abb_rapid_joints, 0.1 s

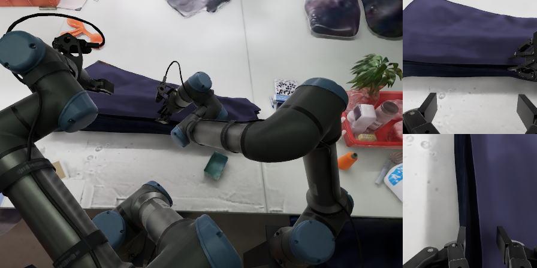R joints -40 -122 -101 -16 111 -31, 498 225 120, 5 60 -80, 100 -8 0, 37. L joints -45 -53 -111 -86 71 41, 366 361 433, 47 1 -88, -2 -100 -2, 88. Camera -110 28 1009, 51 1 -86, 4 -100 1
T_ROB_R: MoveAbsJ [-39.7,-121.6,-100.7,-16.2,110.5,-30.6], vmax, fine, tool0;
T_ROB_R: g_MoveTo 37.2;
T_ROB_L: MoveAbsJ [-45.2,-52.7,-110.6,-85.6,71.2,41.4], vmax, fine, tool0;
T_ROB_L: g_MoveTo 87.6;

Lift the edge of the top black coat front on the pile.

T_ROB_R: MoveAbsJ [-39.7,-121.7,-100.8,-15.9,110.5,-30.6], vmax, fine, tool0;
T_ROB_R: g_MoveTo 0.0;
